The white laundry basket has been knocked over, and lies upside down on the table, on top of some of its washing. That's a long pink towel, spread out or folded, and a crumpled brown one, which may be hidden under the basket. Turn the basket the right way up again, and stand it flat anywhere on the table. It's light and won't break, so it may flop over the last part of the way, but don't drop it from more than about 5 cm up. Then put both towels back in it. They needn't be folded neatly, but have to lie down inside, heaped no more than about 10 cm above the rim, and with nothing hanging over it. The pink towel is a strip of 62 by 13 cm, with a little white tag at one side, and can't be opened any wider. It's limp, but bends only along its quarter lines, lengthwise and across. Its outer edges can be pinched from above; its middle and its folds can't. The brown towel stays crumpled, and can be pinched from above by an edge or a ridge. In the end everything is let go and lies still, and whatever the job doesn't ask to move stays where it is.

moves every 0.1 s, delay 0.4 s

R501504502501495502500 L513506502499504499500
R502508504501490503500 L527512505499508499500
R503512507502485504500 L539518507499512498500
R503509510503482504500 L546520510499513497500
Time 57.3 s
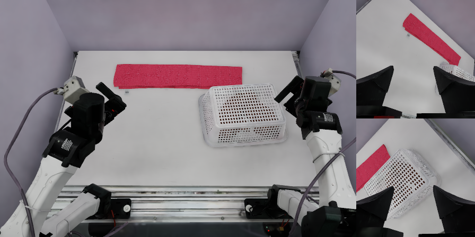C560 R600679375530560574579528446083 L444666365484545588581454538083

R500506514505479504500 L545516512500512495500
R498505516506477504500 L546511513502512494500
R497505515507476503500 L547510514502513493500
R497505515507476503500 L549511513502513493500
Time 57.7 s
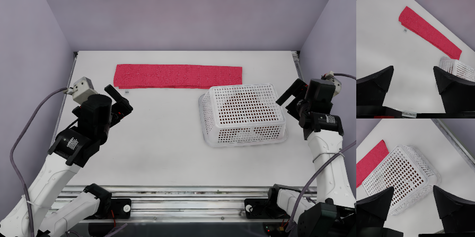C560 R601682375525563574580530448083 L449669365490547587583456534083

R496501512507481502500 L537504511503510493500
R496501512507481502500 L538504510503510493500
R497502512507480502500 L540505511503511493500
R500504512507478503500 L547509511502513493500
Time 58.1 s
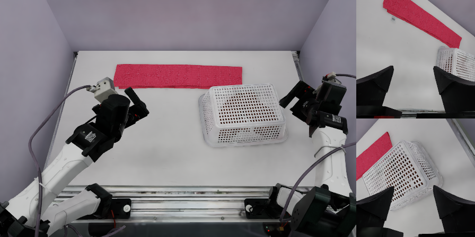C560 R603687377510564577584536460083 L461678368501552585587458524083

R500502510506482502500 L538507509502511495500
R499499511508482502500 L539506509502511495500
R498495512510480501500 L541504509503512494500
R501496514510479502500 L548508510503514494500
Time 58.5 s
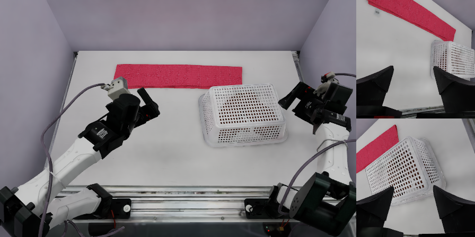C560 R603690379495562578587541473083 L471681370512552584587454516083

R502494512509483501500 L538506508503512495500
R502490513510482501500 L539505508503512495500
R501489513511481501500 L541503509503513495500
R503492514510479502500 L548507510503515495500
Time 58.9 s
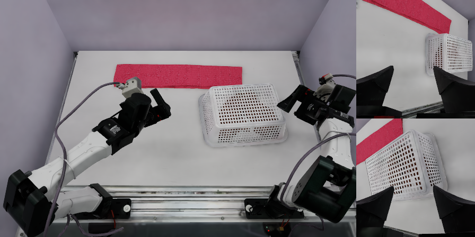C560 R603696380478561576587547487083 L484688373524554581587452507083

R501494509508483502500 L539502509503512495500
R499496507507482503500 L542495510505513494500
R498495506508481504500 L546489512506513492500
R500496509508479505500 L554492514506515491500
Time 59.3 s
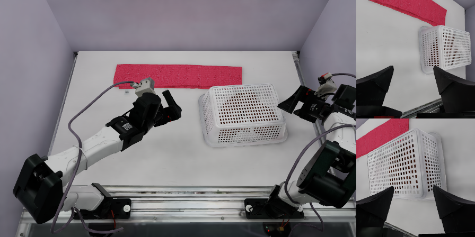C560 R605698383466558574586551500083 L493694375533556576586450499083

R499496506507483504500 L544491512505513493500
R497497504507483505500 L544491511506513492500
R497496503507483505500 L545488512506513492500
R499495505508482506500 L549488513506514491500
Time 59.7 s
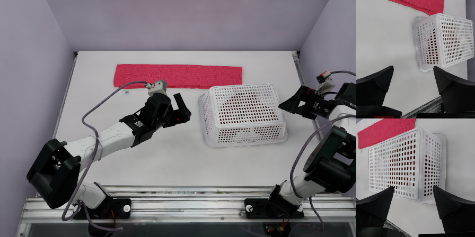C560 R606701385454555570584553513083 L503701376541558570585449492083

R499497504507484506500 L545490512506513493500
R497495501506486506500 L539489509505512493500
R496492500506488506500 L534486508506510493500
R496490501506490506500 L532484508506509493500
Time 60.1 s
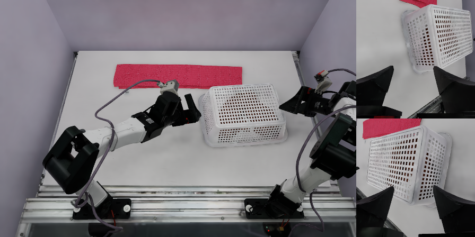C560 R606703387444553564580555524083 L511705378549558566583447485083

R497491501506492506500 L528485508506508494500
R496491500505493506500 L525485507506507494500
R497490501505494506500 L523485507506506494500
R498489502505495505500 L522485507506506495500
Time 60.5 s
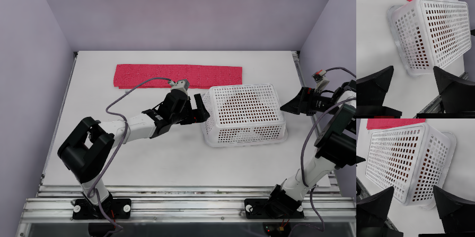C560 R608706388434550556574557535083 L521708380557557559580444478083

R498489502505495505500 L523485507506506495500
R498489502505496506500 L523484508506506495500
R498489502504497506500 L519484507505505495500
R498489502504498506500 L516483506505504495500
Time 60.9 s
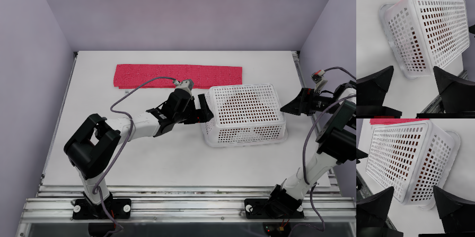C560 R607708388430548552571558541083 L525710381560556557578443474083

R498488502504499505500 L513483506506503495500
R499487503505499505500 L512482506506502496500
R499487503504500504500 L512483506506502496500
R499489503504500504500 L511484506505502496500
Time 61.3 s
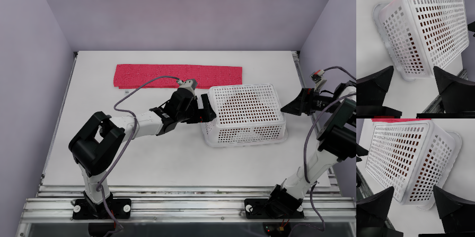C560 R608708388428548550569558544083 L527711381562556555577442472083

R498493501502500503500 L511485505505502496500
R498496501 L507489504504502497500
R499498501 L504495501
hold
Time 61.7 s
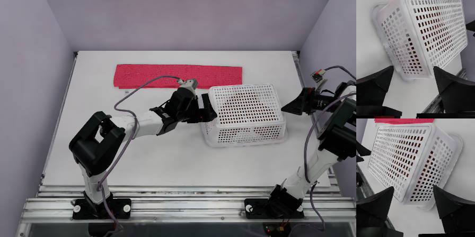C560 R608707389426545551567559545083 L528710382563555555576442471083

hold
hold
hold
hold
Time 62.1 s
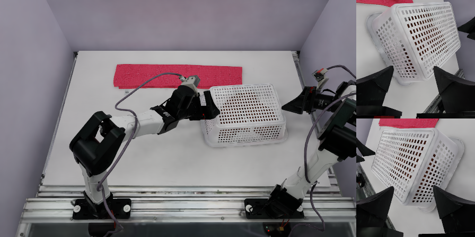C560 R607705389425542551565560546083 L531706383566550556573441467083

R494505498 L511505500
R487509497 L522509501
R486520496 L523519501
R486527496 L517527501
R489522499501501499500 L507525503
R491517501 L504518504500497498500
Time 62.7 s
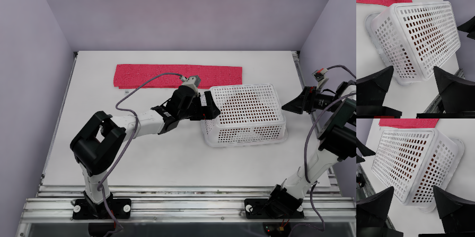C560 R607705389425542551565560546083 L532707383566550555573441466083

R487508500500500502500 L508503500501499495500
R485504498499499502500 L510498496500501495500
R483503495497498501500 L512496493500502495500
R480502494496498502500 L515493491500503494500
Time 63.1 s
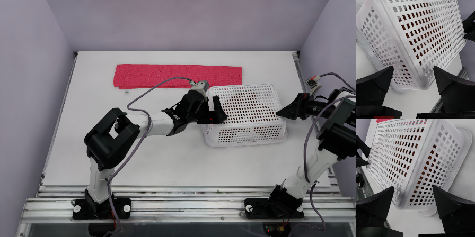C560 R604713387424541551564563544083 L539713382568551553572441464083

R480502493496498502500 L518491490500504493500
R478501492496497503500 L520489489500505492500
R476501492495497503500 L522487488500505491500
R475501491495496504500 L524485487500506491500
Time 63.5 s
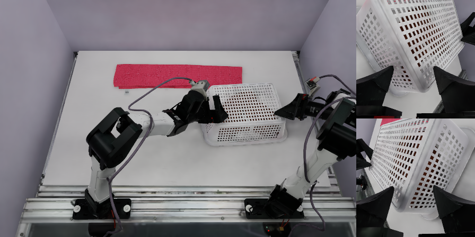C560 R602713388424538552562565544083 L540713384568548555572441464083

R472500490495496505500 L526483486500507490500
R470500490494495506500 L528481485501507489500
R470500489494495506500 L528481485501507489500
R470500489494495506500 L528481485500507489500
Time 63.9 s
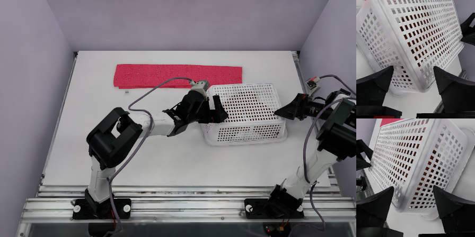C560 R602713388424538553563564544083 L540713384568548555572441464083

R470500489494495506500 L528481485500507489500
R470500489494495506500 L528481485500507489500
R470500489493495506500 L527481484500508489500
R470500489493495506500 L527481484500508489500
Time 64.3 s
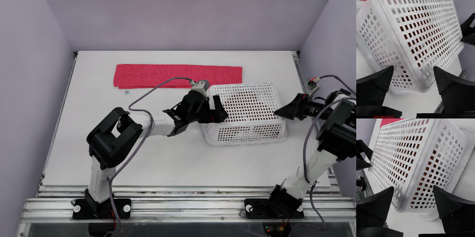C560 R602713388425538554563564544084 L540713384568548556572441464083

R470500489493495506500 L527481484500508489500
R470500489493495506500 L527481484500508489500
R470500489494495506500 L527481484500508489500
R470490490494495506500 L527470484500508489500
R470480491494496506500 L527459485500508489500
R470465492495496507500 L527442486500508490500
R471449494496497507500 L526425487500508489500
R471451494496497509500 L526426487502508487500
R470460492495497510500 L524433486503507486500
R468458490493497512500 L520426485502507486500
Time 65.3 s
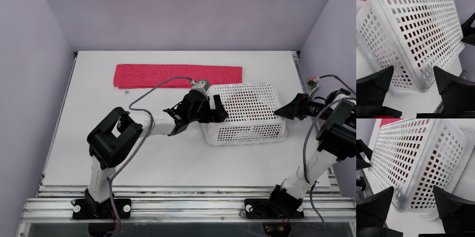C560 R602713388425538553564563544084 L540713384567550555573441464083

R469466489492498512500 L521433485502507486500
R469451491492498512500 L521418486501507486500
R468456490492498512500 L520424486502507485500
R469463490493498512500 L520431486502507485500
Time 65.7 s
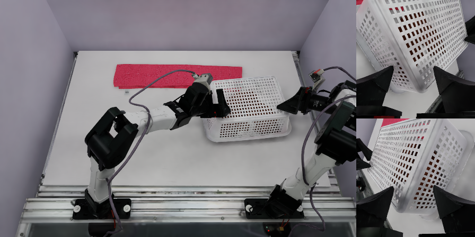C560 R603704390426539555566560546084 L541707385566552554574442466083

R467456488491498512500 L517426485499507484500
R465445486489499513500 L515416485496507485500
R466448487490498512500 L516419485497506484500
R465457486491498512500 L515429486499506484500
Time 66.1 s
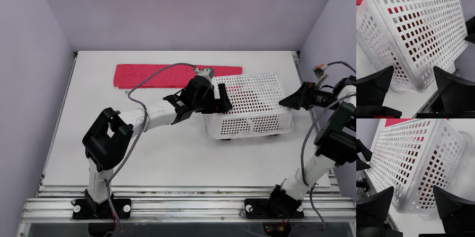C560 R603698390426539555566561545084 L541699385565554553575443466083

R463455483488498513500 L512430483496506484500
R462448482485499513500 L512423483492506485500
R464450484487499513500 L514425485494506484500
R463443483486499513500 L512423486492506484500
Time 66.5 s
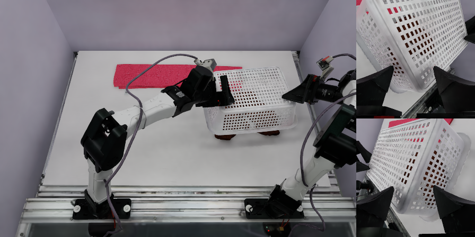C560 R603688391427539556566561543084 L541690385565556551575442468083

R461442479484499513500 L509432483489506486500
R462450480485498513500 L511444481489506487500
R464464482488498513500 L513459484492506488500
R466484483488497513500 L516481483493506490500
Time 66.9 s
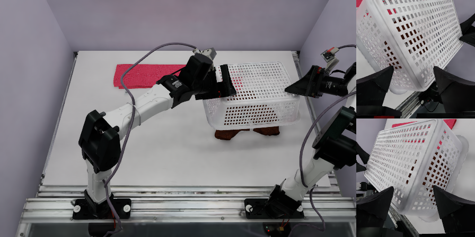C560 R602680391428541556567563540084 L541678385566556549574439471083

R467489484488497513500 L517489484493507491500
R468489486490497512500 L518486487495506490500
R469488487491497512500 L518483489497506489500
R470488487492497512500 L519480490498505488500
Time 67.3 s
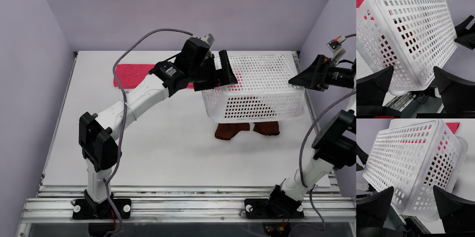C560 R600668390428542555567565536084 L539664384568556547572435474083

R470488487492497512500 L519478491499505488500
R470488487492497512500 L519478491499505488500
R459484481488497512500 L507477486496504487500
R448481475485497512500 L496475482493504487500
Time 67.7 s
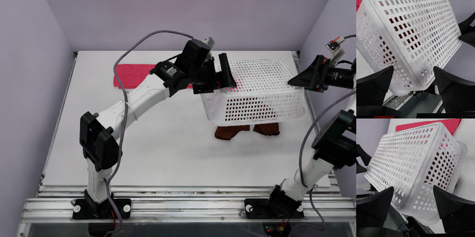C560 R600668389428543554566566535084 L539667383567559544573436476083

R436478468481496512500 L483473476490504486500
R440476469484496512500 L488469477492504486500
R438473466484497512500 L486463473492504484500
R447477469484498513500 L494465475493504485500
R441480465480498513500 L488471472489504484500
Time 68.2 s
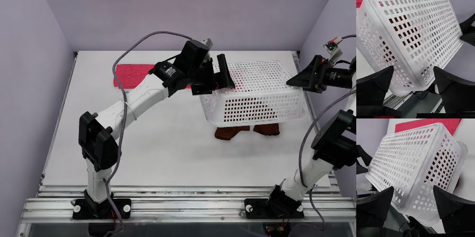C560 R597669388428546552566568532084 L536668382567562542573435479083

R436479464478497513500 L482471471487504484500
R440480465479498513500 L486472473488504484500
R438479462478498512500 L483470471488504484500
R438479460476499512500 L482471470486504484500
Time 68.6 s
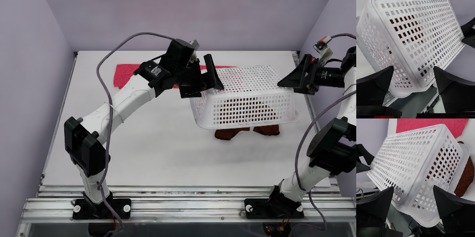C560 R588665384428549548566570528084 L527666378567563539573433485083

R443482463477499512500 L487475471487505484500
R441483462475498512500 L483477470485504485500
R441484461474499512500 L482478469484504484500
R447485463476499512500 L487480471485504485500
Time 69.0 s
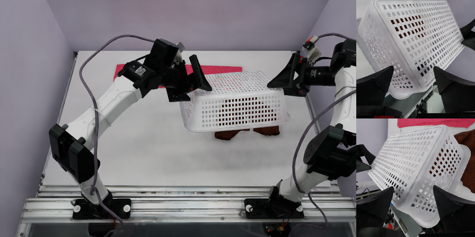C560 R578663380427555542566572520084 L517664374567566535571430494083

R445484462475499511500 L483480470483503484500
R445484462474499511500 L482480468482503484500
R451485466477499511500 L489482471484504484500
R450485467476499511500 L486483468483503485500
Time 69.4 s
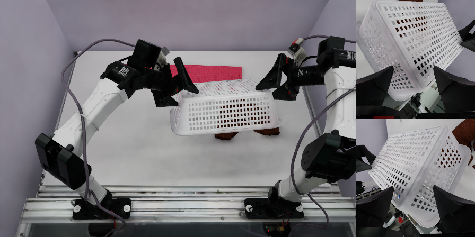C560 R569662375427560534566574511084 L508664370567567530570429503083

R450486468476499510500 L485484466482503484500
R454486471479499510500 L489485468484503484500
R451488471477498510500 L485487466483502484500
R451490472476499510500 L484488464483502483500
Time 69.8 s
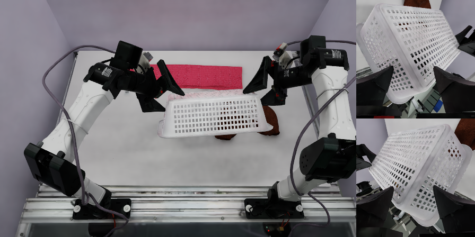C560 R558662370427565522566575498084 L496663366568569525567428517083

R455491476478499510500 L488488467484503483500
R453496476476499510500 L485491465482502483500
R452502478474499510500 L484492463480501482500
R458502482476499509500 L489492465481502482500
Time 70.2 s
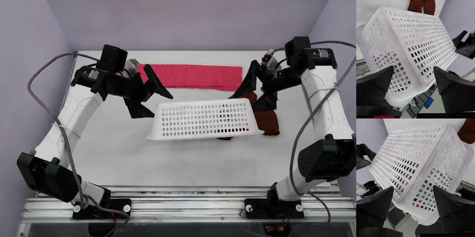C560 R550663364427568511566574487084 L487664362568570522564429529083

R455506483474499510500 L486494464478500482500
R455507485474500510500 L485495463476498482500
R460504486477501510500 L491493466478499482500
R461507489476502510500 L492500467475498482500
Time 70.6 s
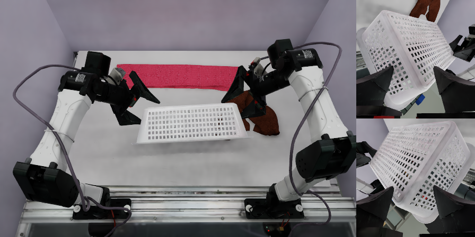C560 R542663359427568501566572478084 L478667358569570519561430539083

R465511493475503510500 L495504471473497482500
R469520498473504510500 L499514477469496481500
R474527502472504510500 L504520484467495482500
R479529507476504510500 L510522490470496483500
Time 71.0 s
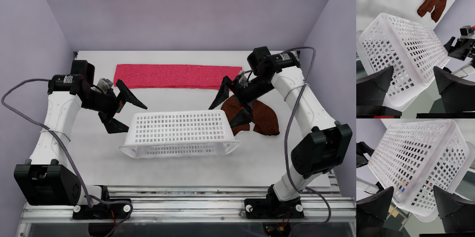C560 R532669354428567483567564463084 L468671354570570513555435552083

R483528509480505509500 L513521494473495483500
R484525512483506510500 L514520499476494484500
R484523514484507510500 L514520503477493484500
R483522517484508508500 L514518508477492486500
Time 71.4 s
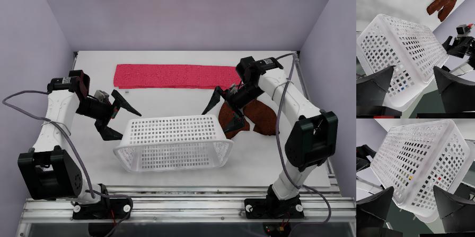C560 R528680354428562470567552448084 L464680351572569502552445565083

R483521520484509507500 L514517512477490487500
R482516525485510503500 L514512517476489489500
R480510530486511500500 L514508522476488492500
R500500500500500500500 L500500500500500500500
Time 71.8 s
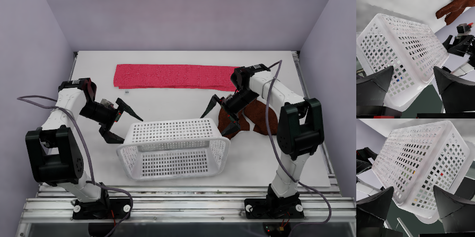C560 R527693357429559463567543440084 L463693354573568492551454572083

R500500500500500500500 L500500500500500500500
L499498489
L499497487
L499498485495500500500
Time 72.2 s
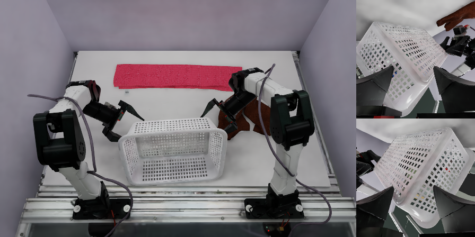C560 R527701361428557460565535433084 L463701360574566488548460578083

L500497484494500500500
L500497483493500500500
L500497483493500500500
L500497484493500500500
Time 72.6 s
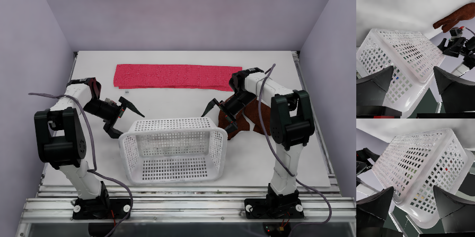C560 R528701361428557460566536433084 L463702363574567492549455575083

L500496486494500500500
L500496491496500500500
L499498495
hold
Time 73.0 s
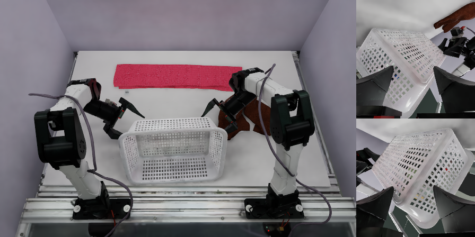C560 R527701361428557460566536433084 L463702362574567491549456575083

hold
hold
hold
hold
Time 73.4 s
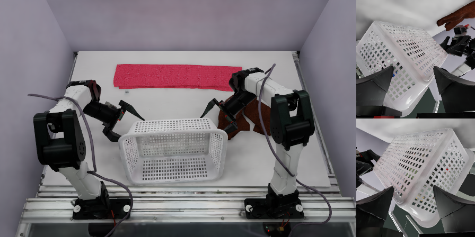C560 R527701361428556460565536433084 L463701358574567488549459577083

R502500495499502500500 L499499492496501500500
R504500490499504500500 L497497483492502500500
R505500487498505500500 L496496476489503500500
R506497485499506500500 L497494474487504500500
R499490491501505503500 L502491481489501498500
R493486495501504506500 L508488489491499495500
R486482499501504509500 L516485495493497491500
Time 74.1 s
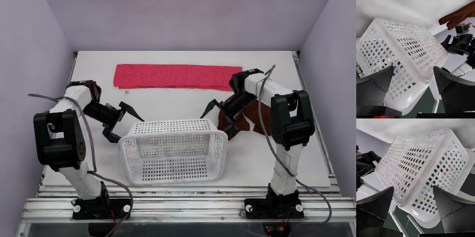C560 R527702360428556460565534432084 L463701356573566484551462577083

R481479500499504512500 L522480500494495488500
R481479500499504512500 L521481501494494488500
R482479499499504511500 L521480502494494488500
R482479499499504511500 L521480502494494488500
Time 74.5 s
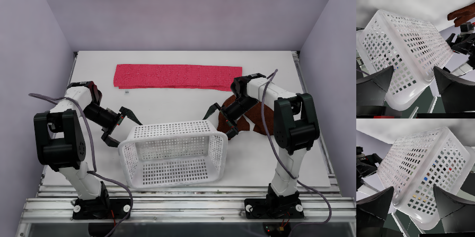C560 R528702358427556462563534430084 L463700351573565477553468579083

R482479499499503512500 L521480503495494488500
R482479499499503512500 L521480503495494488500
R483479499499503512500 L521480503495494488500
R483479499499503512500 L521480503495494488500
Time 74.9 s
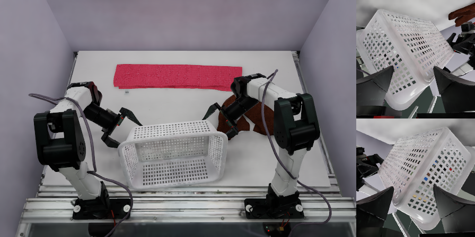C560 R528702358427556462562533429084 L463700351573564477553468579084

R482479499499503512500 L521480503495494488500
R482474502497504509500 L520476507493492490500
R482469505495505506500 L519472511491491492500
R481470515493505502500 L518474523490488494500
R480472524491505499500 L518476534489486496500
R480480530488505497500 L519484545488485496500
R480492529484505496500 L520491550485485496500
R482494516484505498500 L522491540486486493500
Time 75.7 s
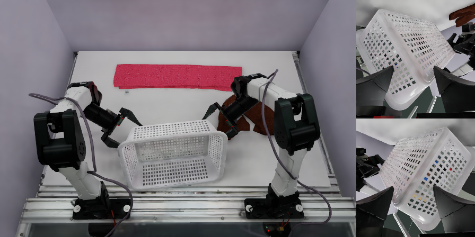C560 R527701359427557463562533428084 L463699351572565476553470579084

R482495512485505499500 L524492536486487492500
R482494509486506499500 L525491532488488492500
R482494513487506500500 L526492534488489492500
R481494510488506501500 L526491530490490491500
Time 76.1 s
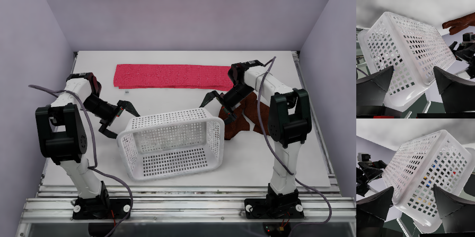C560 R526700371431563465563528427084 L461700360568569477551476583084

R481494508489505502500 L527492526491491491500
R480492505490505503500 L526493524493492492500
R479492505491504503500 L526494524493492492500
R479493505492504503500 L527494524493492492500
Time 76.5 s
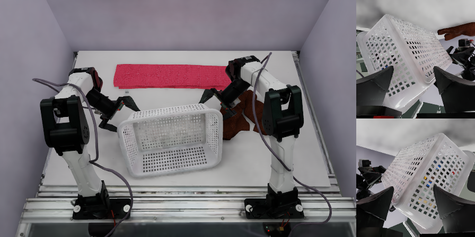C560 R526703376434566463563520425084 L460702367567570475548484586084

R479493504492504503500 L527495522493492492500
R479494504492504503500 L527495522494493492500
R479495504492504503500 L528496521494493492500
R479494502493504504500 L528495520494493492500
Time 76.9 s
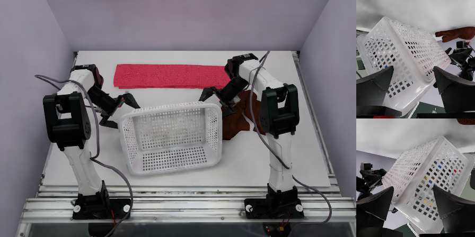C560 R526704379436567462562516423084 L460703370567569474547487587084

R479493500493504505500 L528494517495493491500
R479492497494503505500 L528493514495493491500
R479492497494503505500 L528492513495494491500
R478491497494503505500 L528492513495494491500
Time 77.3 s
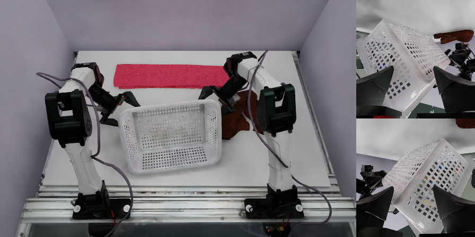C560 R526705381437568461562513422084 L459704373566570473546490588084

R479491497494503505500 L528492513495494491500
R478491497494503506500 L528492512496494491500
R478491497494503506500 L528492512496494491500
R478491497494503506500 L528492512496494491500
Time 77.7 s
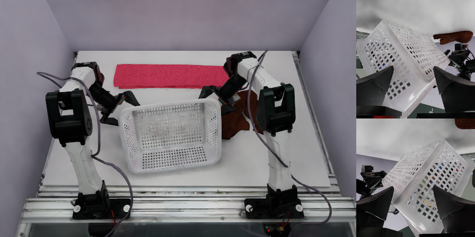C560 R526706382438568461561512422084 L459704374566570473546490588084

R478491497494503506500 L528492512496494491500
R487497503496502503500 L520498516497495494500
R495503509497502500500 L512503520497496497500
R507503511500502499500 L500505521499497499500
R520502509503501499500 L489505517501498501500
R533495507507501499500 L477500512505498501500
R543490509512500499500 L465496510508498501500
